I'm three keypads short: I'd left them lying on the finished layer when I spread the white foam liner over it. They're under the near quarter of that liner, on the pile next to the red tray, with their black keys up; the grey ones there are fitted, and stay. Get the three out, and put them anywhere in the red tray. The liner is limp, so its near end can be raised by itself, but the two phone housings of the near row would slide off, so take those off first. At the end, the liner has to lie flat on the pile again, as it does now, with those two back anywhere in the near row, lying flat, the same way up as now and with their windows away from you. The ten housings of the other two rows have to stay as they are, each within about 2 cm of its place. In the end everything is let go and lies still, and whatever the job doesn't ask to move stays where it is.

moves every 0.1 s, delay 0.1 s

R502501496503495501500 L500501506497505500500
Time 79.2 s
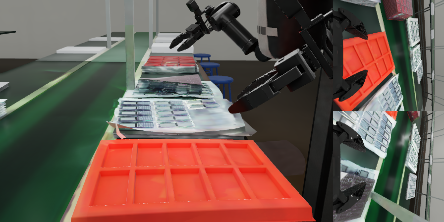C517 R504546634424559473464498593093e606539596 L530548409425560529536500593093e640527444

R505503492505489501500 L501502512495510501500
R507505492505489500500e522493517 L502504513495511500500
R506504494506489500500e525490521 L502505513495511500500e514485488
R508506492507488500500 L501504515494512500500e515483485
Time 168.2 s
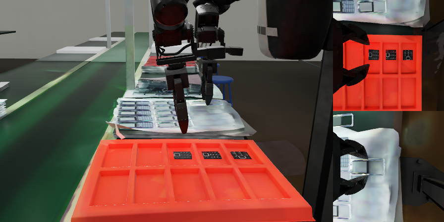C517 R539588558500600500509500400053e557491635 L512579459515599501505500400061e538449423

R501511500
R501510500
R501507500
R501505500
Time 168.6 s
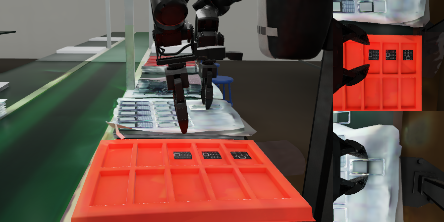C517 R539592558500600500508500400053e557493634 L512579459515599501505500400061e538449423

R500503499500500500515
R500501500500500500515
R501501500500500500512
R501501500500500500505
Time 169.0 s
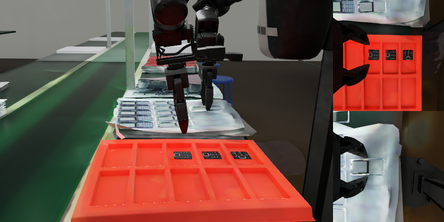C517 R539593558500600500508500400064e557493634 L512579459515599501505500400061e538449423

hold
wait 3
R500494500
R500488500
R498484500
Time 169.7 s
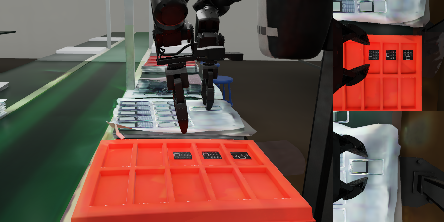C517 R540592558501600500509500400067e557493634 L512579459515599501505500400061e538449423

R498484500
R498484500
R498490500
R498496500
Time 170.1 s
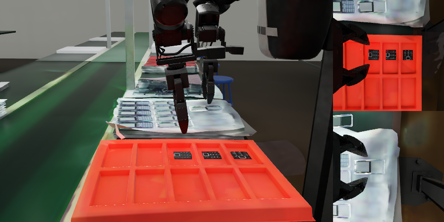C517 R540587558500600500508500400067e557491635 L512579459515599501505500400061e538449423

hold
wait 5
R496500501500499501500e500500500
R484502504500499502500e500500500
R467504508499499505500e499501499
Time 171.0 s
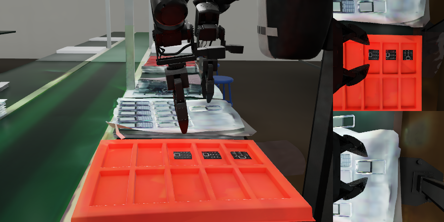C517 R538586558499600500510500400067e557491635 L512579459515599501505500400061e538449423

R453505513499498506500e499502499
R446505520500498506500e499503498
R440504527501499506500e498503497
R441503535501499505500e498503497
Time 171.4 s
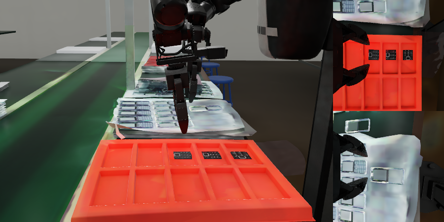C517 R519588565492600499514501401067e557491635 L512579459515599501505500400061e538449423

R445501543501500504500e499503498
R453499550501501501500e500503499
R464499553501503498500e499503498
R475498553501504497500e499503498
